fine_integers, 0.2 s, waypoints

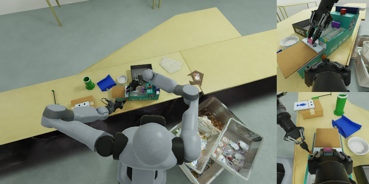R 528 189 79, -6 64 -76, 100 10 0, 29. L 441 188 33, 63 -52 -58, -64 -77 0, 0. Camera -95 41 1249, 46 3 -89, 6 -100 0
52817,18931,7922,-17162,-18874,-6274,2934,44079,18814,3302,23942,-8616,12336,0

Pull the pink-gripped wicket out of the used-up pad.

52873,19009,8493,-17162,-18874,-6274,0,44390,18841,3595,23923,-8596,12465,0
